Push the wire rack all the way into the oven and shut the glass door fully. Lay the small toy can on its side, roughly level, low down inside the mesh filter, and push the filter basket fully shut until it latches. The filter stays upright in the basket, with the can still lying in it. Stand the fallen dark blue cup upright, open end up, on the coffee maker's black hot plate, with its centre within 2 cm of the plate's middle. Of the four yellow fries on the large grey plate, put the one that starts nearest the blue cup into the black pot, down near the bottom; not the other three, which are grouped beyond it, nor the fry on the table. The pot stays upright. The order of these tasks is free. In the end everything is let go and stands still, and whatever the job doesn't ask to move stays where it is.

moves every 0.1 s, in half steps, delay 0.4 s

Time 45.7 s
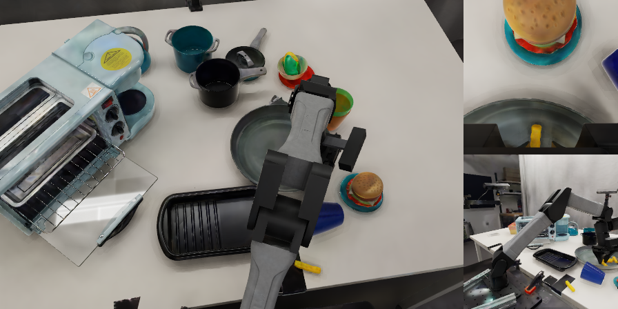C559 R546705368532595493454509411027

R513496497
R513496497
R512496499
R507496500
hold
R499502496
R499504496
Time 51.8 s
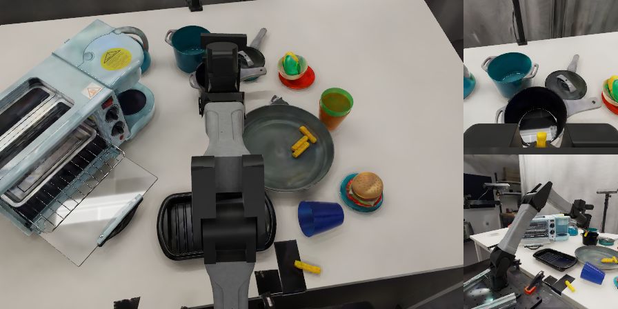C559 R498680410498547588600502501009

R491458502509498498500
R491468502507498500500
R494484502
hold
R500508500
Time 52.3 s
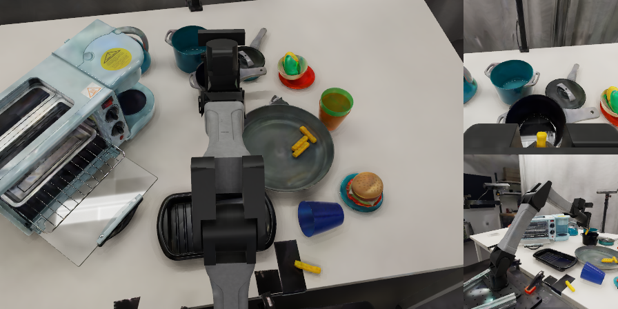C559 R498676411497543590600500503009

R502510499
R502510499
R502510499
R502510499
R502510499
R502508499
R502510499
R502508499
R502508499
R502508499
R502508499
R502508499
R502508499
R500508500
R499510506
R498510514
R495518536
R491522557497500500500
R489532571
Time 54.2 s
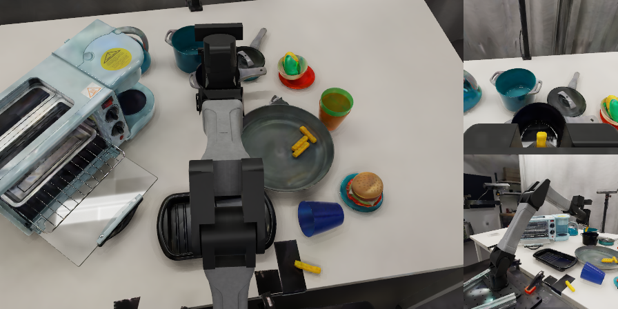C559 R497672411496539592600499504009

R488542573494498499500
R487556563
R489568551494498499500
R488574534
R489574529
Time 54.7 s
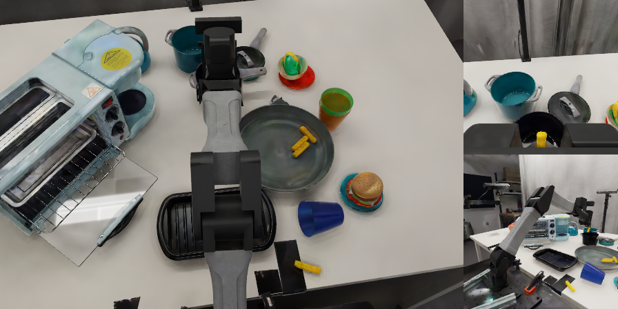C559 R496676422496540592600499504009

R490560523
R489546521
R489524519
R489508519506498501500
R489494519508498501500
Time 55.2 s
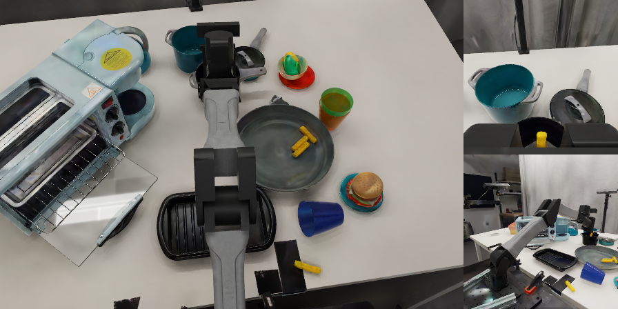C559 R496689429497543590600499504009

R490494513507498500500
R490496510
R490496510
R490496510
R490496510
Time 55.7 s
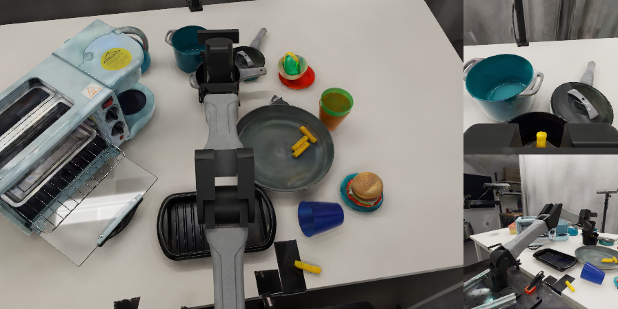C559 R496694431496544590600499504009

R490496510
R494496509
R499494506
R502494503
R504496502
R503498500
hold
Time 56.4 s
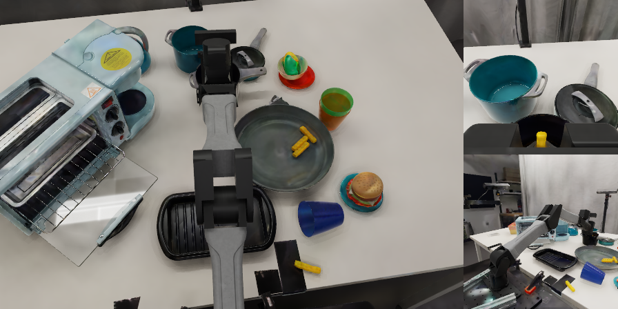C559 R494695432496543590600499505009

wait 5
R503500500500502500515
R502498499500502500515
R502500499500502500511
hold
hold
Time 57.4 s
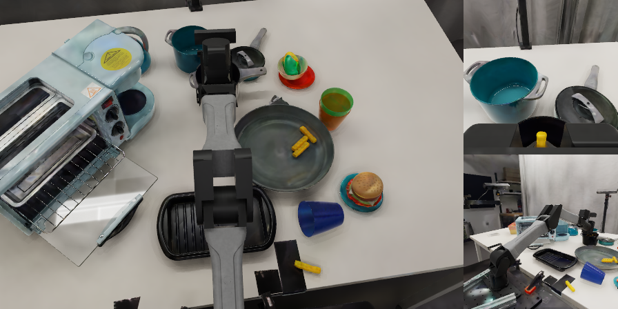C559 R494694432496542591600499505011

hold
hold
hold
hold
hold
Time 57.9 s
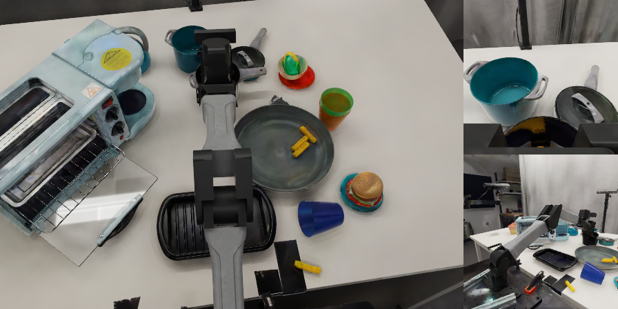C559 R494694432496542591600499505023

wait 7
R500492500
R500486500
R500466497
R500448497
R501420489
R501394484
R502370473501500502500
R502354466
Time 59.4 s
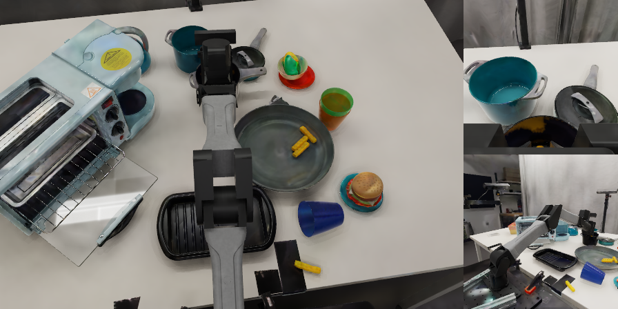C559 R494695432496542591600499505023

R503356448
R504374429
R508404408496498498500
R513420402496498495500
R530442394487494480505
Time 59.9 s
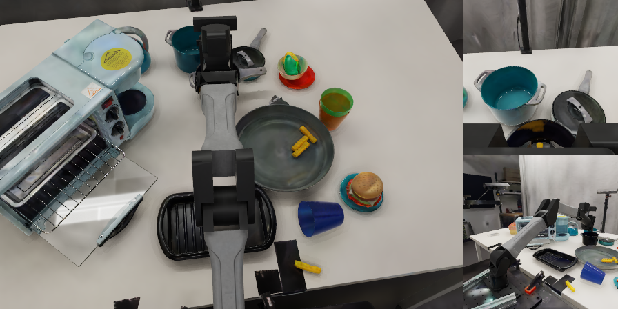C559 R494681428496544590600499505023

R546454392480490467505
R575472390467482447510
R603494381453476432507
R624518372440468425511
R629532363432460424507
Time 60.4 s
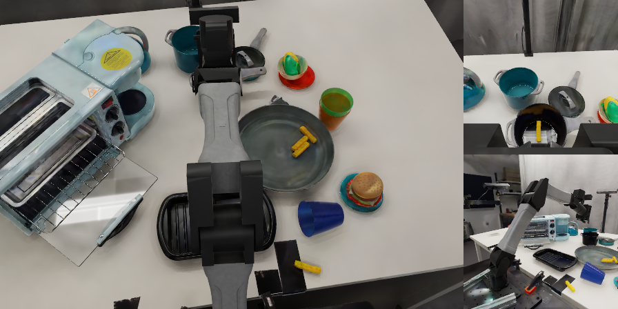C559 R496664409496547588600495507026

R626534358428450429511
R620520358429444436507
R616506358431436447512
R611498359432430457507
R609496363433424468511
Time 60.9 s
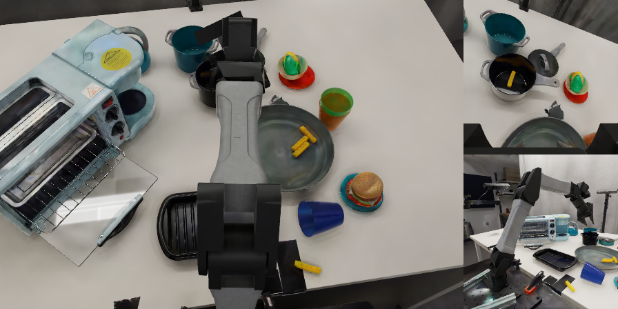C559 R515665389505570571589464528041

R605494367436420479506
R599496369440416491511
R594500370441412502507
R584510380447414510511
R576520392452418516506
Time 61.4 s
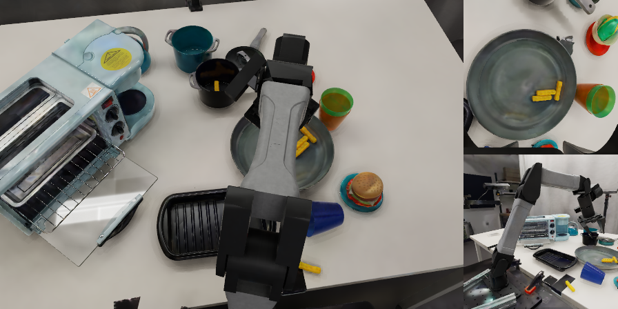C559 R540670364510592537560464572057

R549554420460434520506
R528576441467450523500
R505582471482466519500
R495586486491478514500
R492568503497486510500
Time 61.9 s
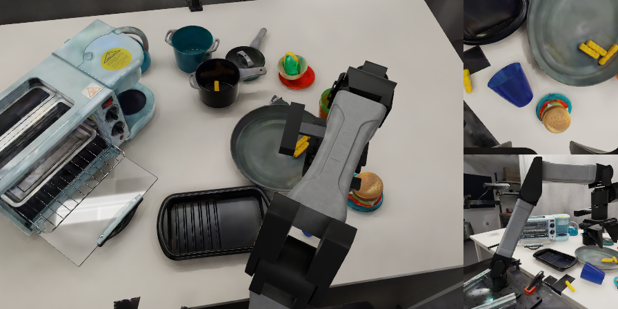C559 R564671338500600505520495598072

R499546516504492505500
R503522523507494502500
R502516519507496502500
R498514514
R497512510
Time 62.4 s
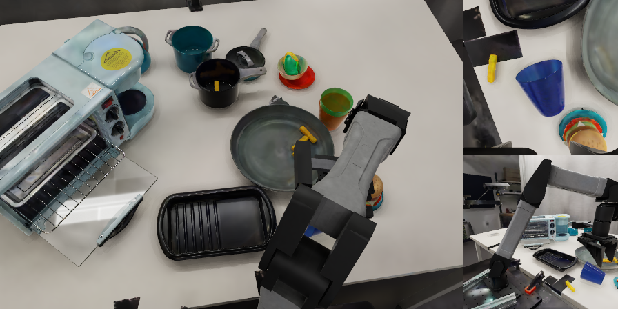C559 R564684331492599494507507600072

R496510508
R496508508
R495508506
R496508505
R498504504
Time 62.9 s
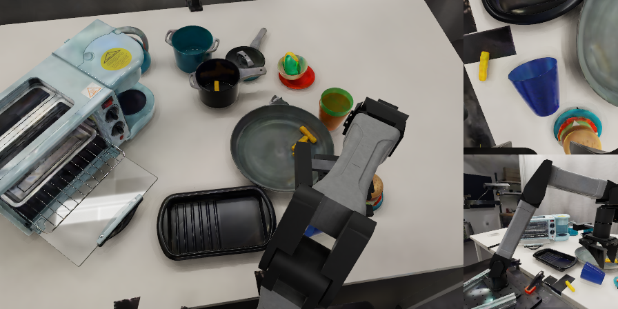C559 R565685333493600496506504600072

hold
R501498502
R501496502
R503496500
R501496502
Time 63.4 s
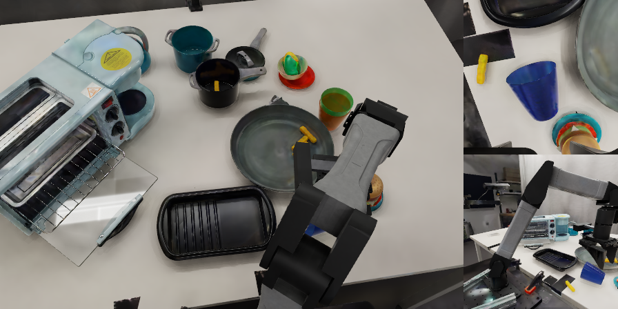C559 R564686334491600496505504600072

R501496502
R501496502
R503496500
R503498500
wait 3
R501504502
R501510502
R501526502
R500544500
R495566496
R491578494
R486576495496498501500
R486570498
R476554498500494500500
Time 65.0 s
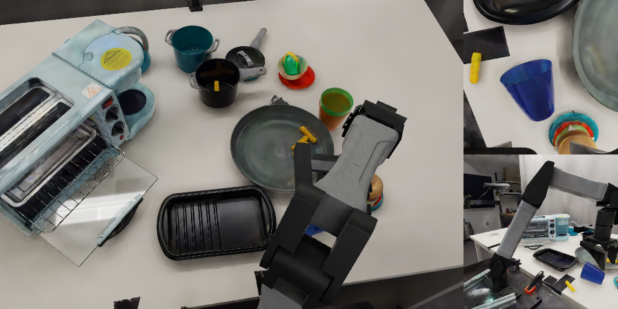C559 R565689335492600498505502600072

R469544499502494499500
R466530498
R467514500
R477498503
R483490501
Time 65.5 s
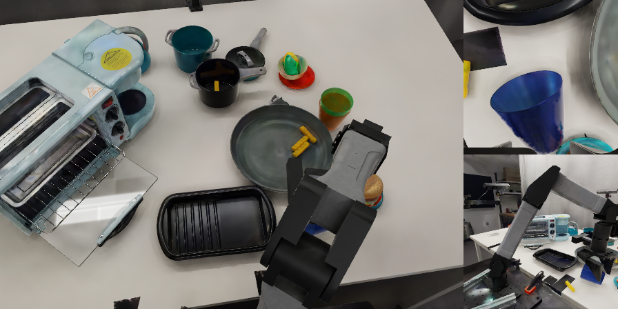C559 R562701333490599496503504600072

R489486499
R493484498
R493484498
R494486495
R494486495
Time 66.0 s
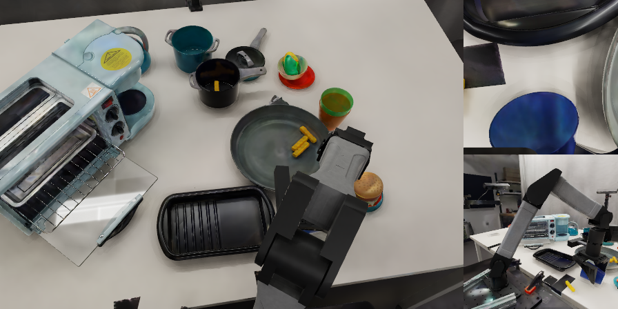C559 R557706333490599495500505600072

R495488496
R496492498
R496500498
R498502497
hold
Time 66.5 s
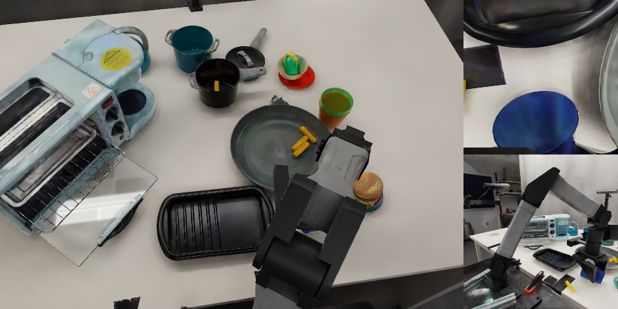C559 R557704333491600497502503600072

hold
hold
hold
R500500500498498501480
R500500500498498501480
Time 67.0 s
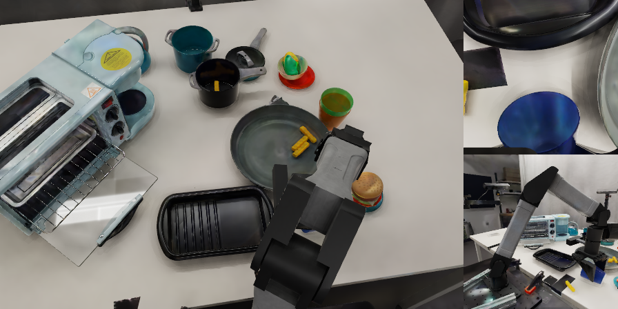C559 R557704333491600497502503600072

R500500500500498500488
R501500502500500500490
R500500500500500500490
R500500500500500500490
hold
hold
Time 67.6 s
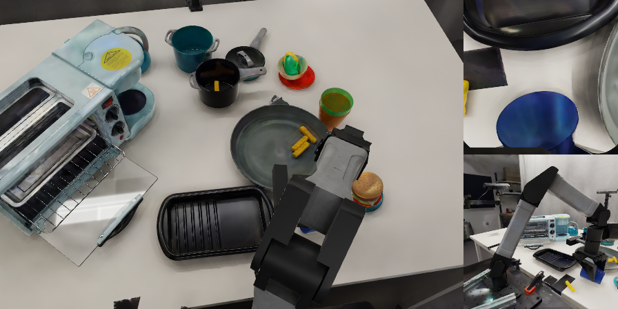C559 R556704333491600496502504600063

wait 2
R503492500
R506484501
R507462502
R508440507504504499490
R486426521517514502490
R460422530526526505490
R419432549543544513490
R381448568554554521490
R355468581561560537490
R351476591565564549490
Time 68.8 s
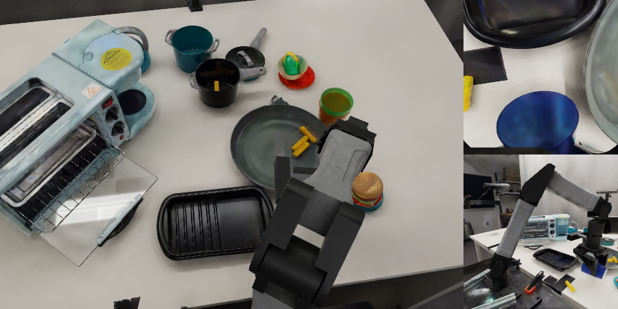C559 R556696335491600500505500600063

R358472604565562561490
R360466610564556570490
R356456615560546578490
R352452613554536584490
R348448611547522590490
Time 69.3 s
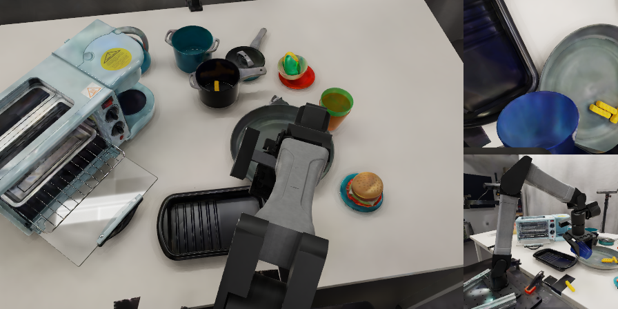C559 R532688345482592534535474590063

R347442610542512594490
R345442606531498597490
R343454600521486597490
R346468588509474591490
R352462586506468584490
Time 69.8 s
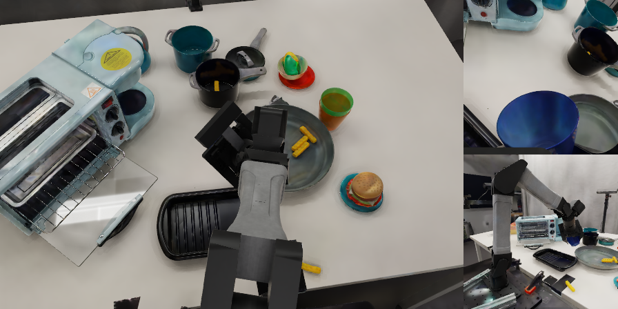C559 R504684362458563565568474569063

R376462582508470567490
R400470574510474553490
R437502559507482535490
R461534550504488522490
R479552541501494512490
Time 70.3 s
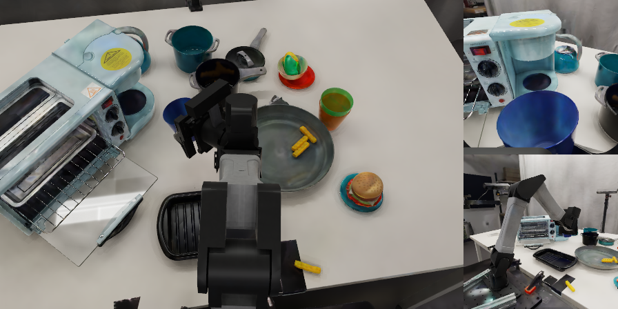C559 R475682380428528564568507573062

R484558538502496506490
R486544528
R489530521
R491514512
R494508509
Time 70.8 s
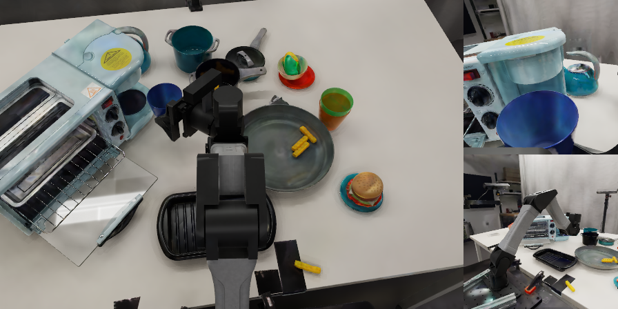C559 R465687392419512558559518579062

R495508506
R495510506
R496512505
R495512504
R495512504
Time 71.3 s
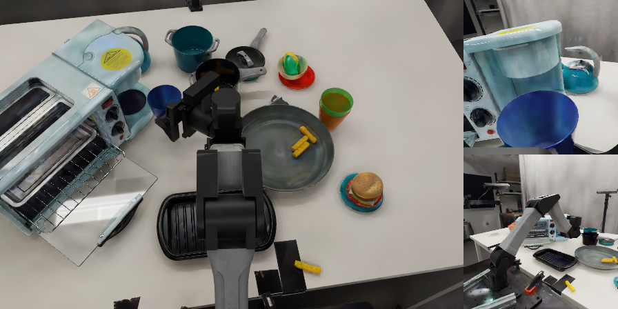C559 R464689394419511557559517579062

R496510501
R497504500
hold
hold
hold
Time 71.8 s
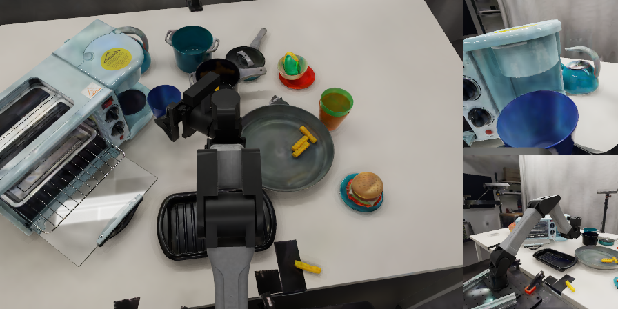C559 R463691394419511557558517580062

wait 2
R497500502
R491502504
R486502508
R482506509
R484510509500502500490
R487512510
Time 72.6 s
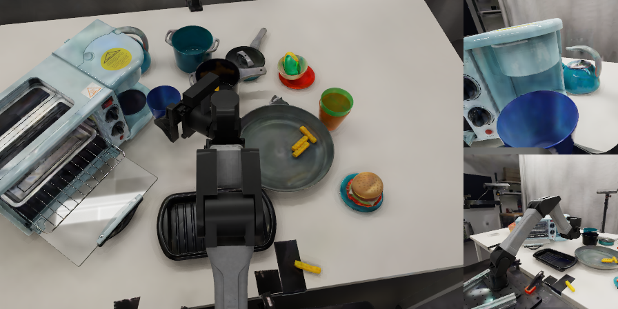C559 R463690394418510557558516580062

R491514512
R490510513500506500490
R489508516500506500490
R490506513
R491506514
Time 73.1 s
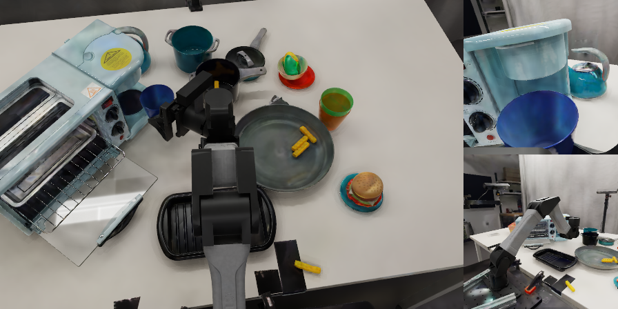C559 R459691395417509555556516582062

R491506514
R491506517499506498490
R491508517499506498490
R491510514497506500490
R493514513496506498490
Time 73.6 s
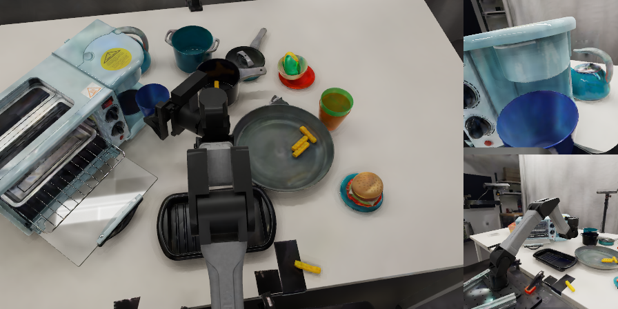C559 R456691396417509555556515582062

R493518513494506499490
R491518514494506499490
R488518514493506498490
R491518512493504498490
R491518512492504499490
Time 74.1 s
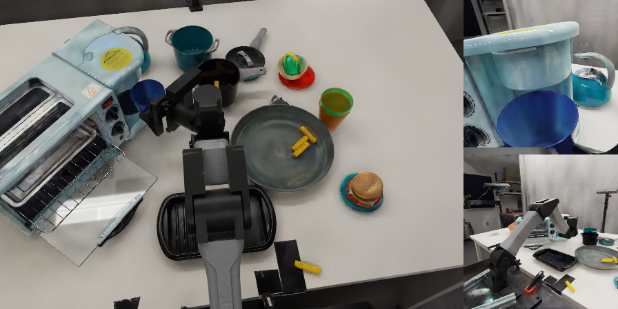C559 R453690399417508555556514582062

R493518513493506498490
R491522512492506499490
R490522513492506499490
R489522511492504499490
R491522512492506499490
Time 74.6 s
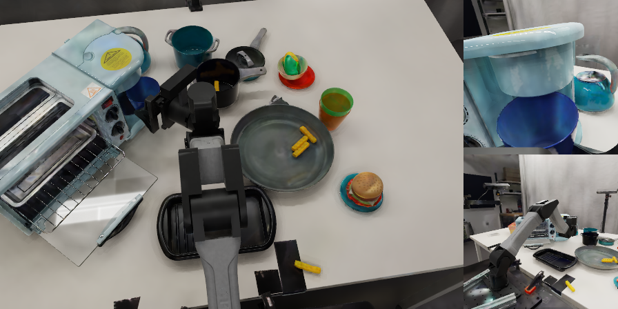C559 R450690401417507555556513582062

R491520512492506499490
R490520513492506499490
R491520514492506499490
R491520512490506497490
R491522512490506497490
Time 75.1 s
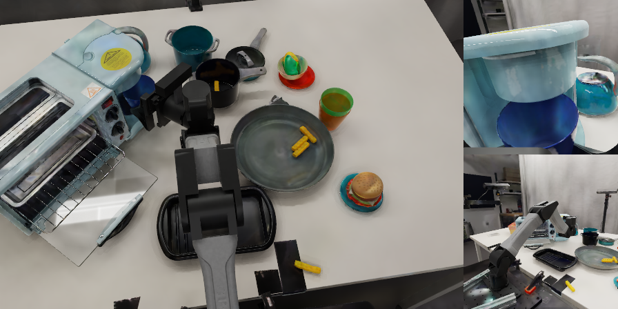C559 R448690403417507555556513582062

R491522512490504497490
R491522514493504498490
R490524513490506497490
R493524510490506497490
R490522510490506497490
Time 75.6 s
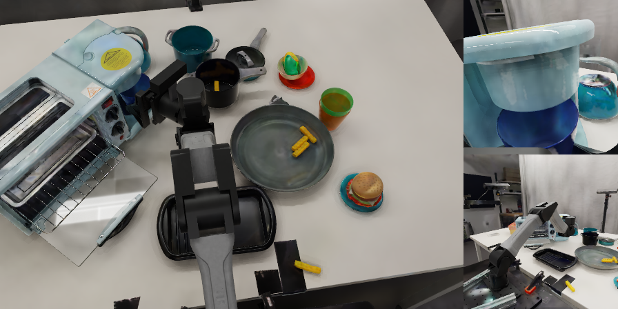C559 R445690405417507556556513582062

R491520512493504498490
R490520513493506498490
R490522513492506499490
R491522512490506497490
R491522512490504497490
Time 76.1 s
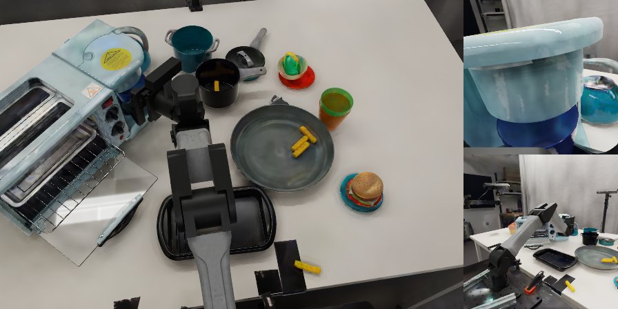C559 R442691407417507555556513582062

R491520512490506497490
R493520513492506499490
R491522512490506497490
R491524512490504497490
R496524508490504497490
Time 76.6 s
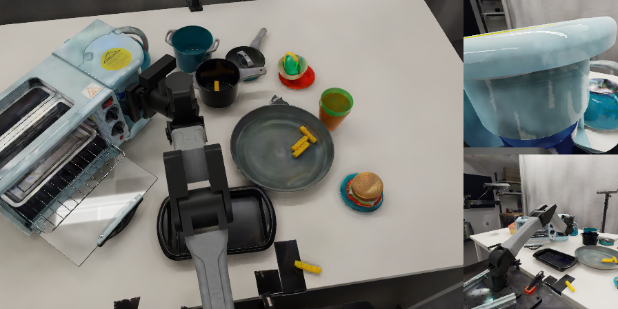C559 R439690409417507555556513582062

R501524504490506497490
R500500500500500500490
R500500500
hold
hold
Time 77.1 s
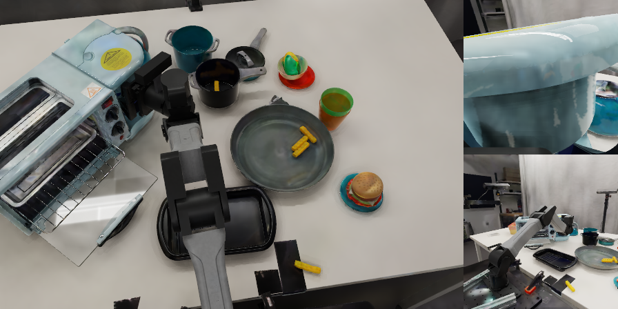C559 R436691410417507555556513582062

R501502502500500500514
R500502500500500500513
R500502500500500500511
hold
R500504500
hold
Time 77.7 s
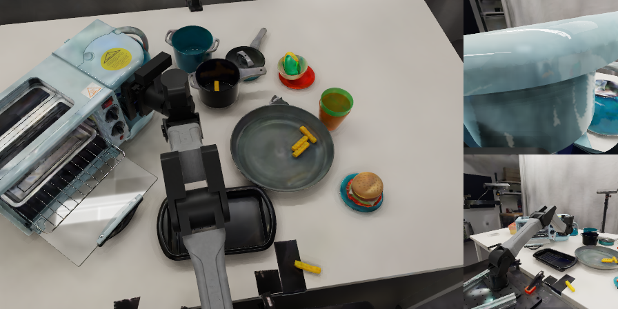C559 R436691410417507555556513582070

hold
R500504500
R500506500
R500506500
R500506500
R502506499
R500504497
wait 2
R505500496
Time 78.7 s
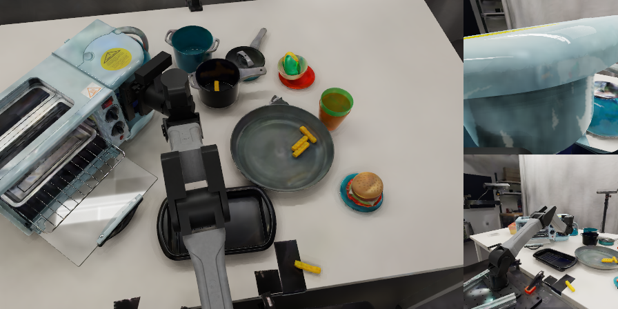C559 R436690411417507555556513582075

R508498494
R521492484
R536484475
R558464461
R569432452
R584404446510500503500
R599392445514502502500
R591392428517502502490
R573398408518500501490
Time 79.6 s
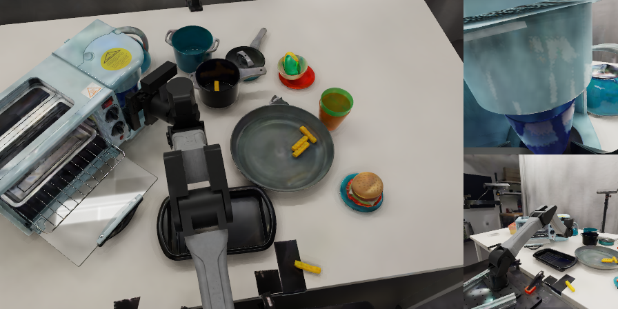C559 R440696405417511554555518581074

R540416381518498501477
R518430363518496501487
R497446354516498495473
R484452354517500489493
R462462358517502479478
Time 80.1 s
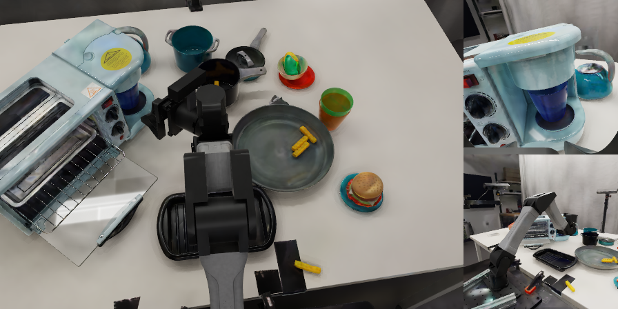C559 R457685389418512556557520579057

R449474365515506471495
R444494371509512463483
R447516375502518456500
R455540396498520458493
R468558416496522462505
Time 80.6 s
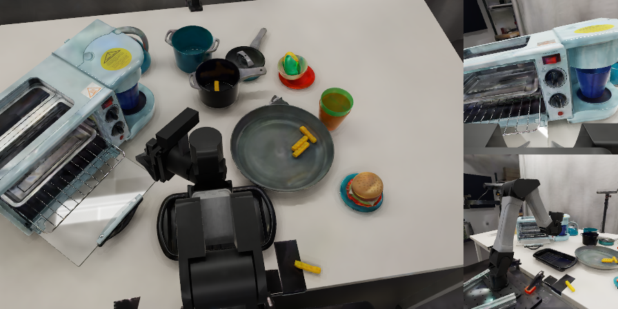C559 R451680354417517553555516582008

R485566451497522472496
R495564471497522480500
R504542492501520489500
R506528501504516495500
R508510507506512498500
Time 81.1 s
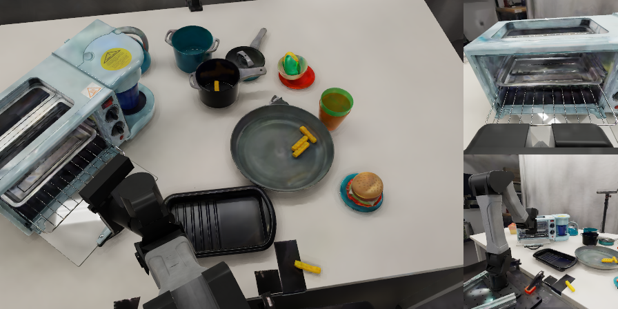C559 R435683331420531551555505583000

R509496508507510500500
R509492508507508502500
R509494506506506501500
R507494502504504502500
R508496501
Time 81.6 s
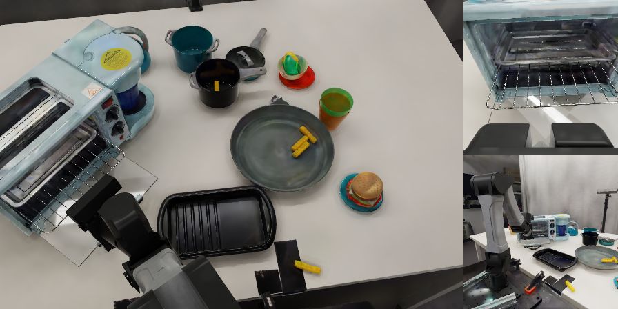C559 R434691328427539556561502579000

R507496502
R506494501
R502492503
R501492502
R501492502
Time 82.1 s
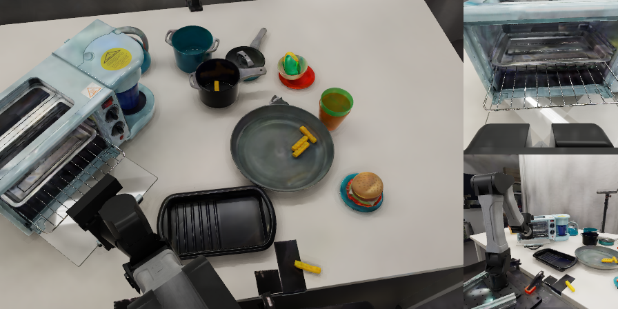C559 R435691328427538557562501578000

R501492502
R500494500
hold
hold
hold
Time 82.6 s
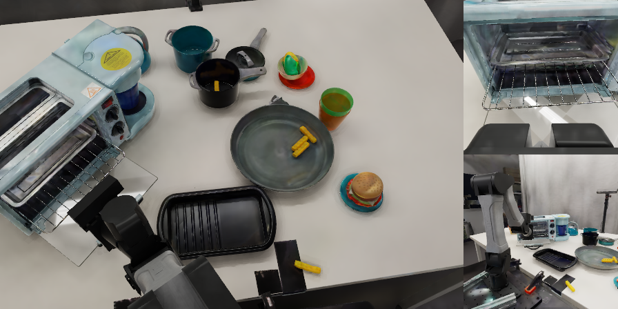C559 R435691328428538558563500578000

hold
R495502504
R493502508501500502500
R479504519505500504500
R466508531506502505500
R449512542505502506500
R436504551507500510500
R427490559510500510500
R425486560509500508500
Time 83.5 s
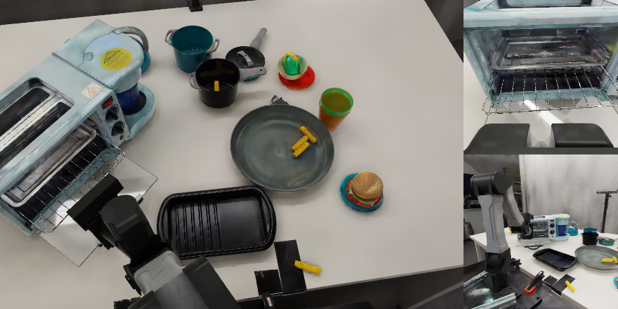C559 R434690329427535559563500578000

R426488554506500505500
R428494550
R434494545
R440494541
R452494532
